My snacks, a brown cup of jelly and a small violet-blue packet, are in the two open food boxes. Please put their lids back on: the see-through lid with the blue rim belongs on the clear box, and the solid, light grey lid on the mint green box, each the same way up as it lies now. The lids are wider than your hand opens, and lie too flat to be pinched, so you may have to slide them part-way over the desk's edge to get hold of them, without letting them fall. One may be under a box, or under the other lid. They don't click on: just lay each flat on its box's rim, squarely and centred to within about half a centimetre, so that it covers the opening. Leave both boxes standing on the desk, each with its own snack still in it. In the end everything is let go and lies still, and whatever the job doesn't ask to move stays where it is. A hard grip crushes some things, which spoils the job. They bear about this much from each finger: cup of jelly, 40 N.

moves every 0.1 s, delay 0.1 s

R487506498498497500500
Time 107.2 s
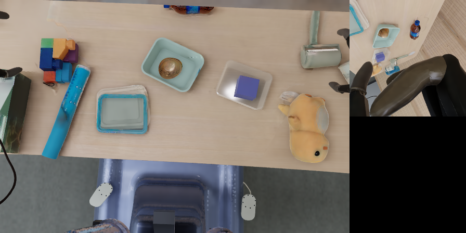C581 R591668309447573543495447585104e615606220 L413661314570560540491453588100e381597227

R473513495495495501500
R453523492491491502500
R443528490489489502500
R437530489488488502500
R437529489488488503500
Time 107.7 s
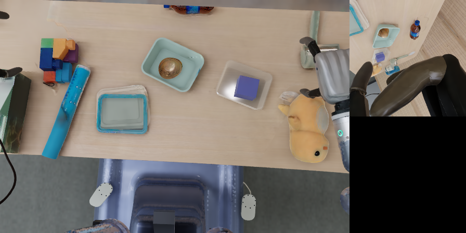C581 R573678306442577526485458589104e614609225 L413661314570560540491453588100e381597227

R437529489489488503500
R438530488489488502500
R437530488488488502500
R437529488488488502500
R437529488488488503500
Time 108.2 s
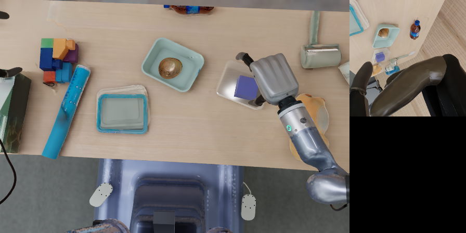C581 R542693302437578499468475591104e608617237 L413661314570560540491453588100e381597227

R437528489489488503500
R437528490489488502500
R437528489489488501500
R438528489489488501500
R438528489489488502500
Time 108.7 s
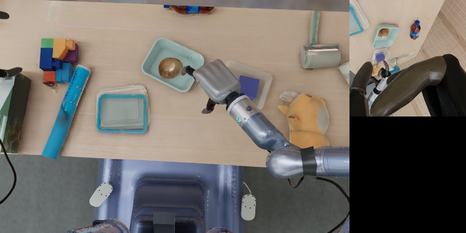C581 R511707298437572470450492586104e593626252 L413661314570560540491453588100e381597227

R438529489489488502500
R438529489489488502500
R449524491492490501500
R461519493494492500500
R480510496497496500500
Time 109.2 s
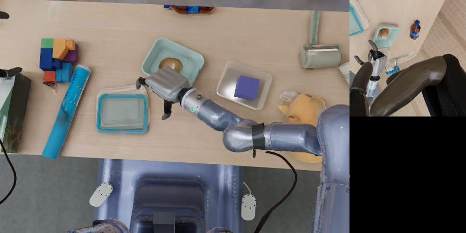C581 R481721294443562446434505575104e574635261 L413661314570560540491453588100e381597227

R493503498
hold
hold
R488503502503497496500
R477506504506495491500
R460508504510492485500
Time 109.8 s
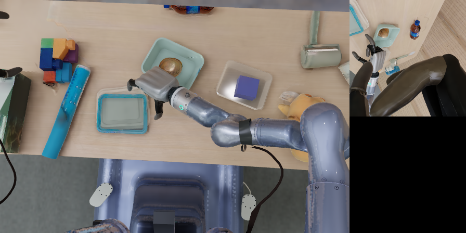C581 R477723294448566446432506573104e565635262 L413661314570560540491453588100e381597227

R452511504513491481500
R448512503514490481500
R451514504514490480500
R469516502508494488500
R485518498502497497500
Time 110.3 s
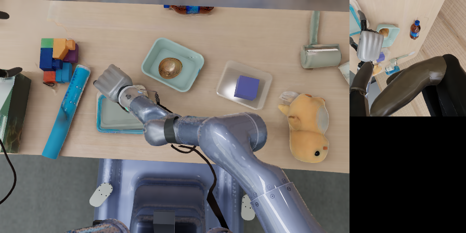C581 R454730298482588457425515564104e526628262 L413661314570560540491453588100e381597227

R499517499
R501511499
R500506499
R500505499
R500503499
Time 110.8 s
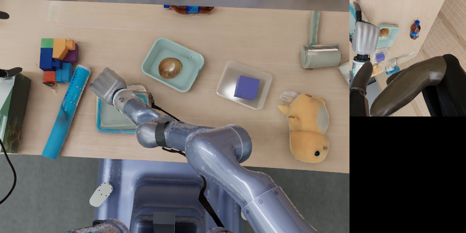C581 R454735298482589457424516564104e522633258 L413661314570560540491453588100e381597227

hold
hold
hold
R501501496
R503501494500499500500
R505500491
